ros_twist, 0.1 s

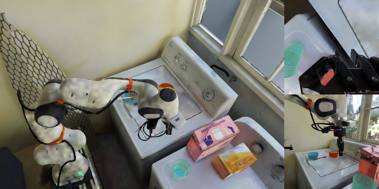R 553 -162 186, 14 -1 -99, 57 82 7, 34. Camera 187 -542 1178, 27 53 -80, 89 -46 0

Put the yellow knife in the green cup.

twist: {linear: {x: 0.071, y: 0.263, z: -0.017}, angular: {x: -0.12, y: -0.11, z: 0.07}}
gripper: {position: 0.033}
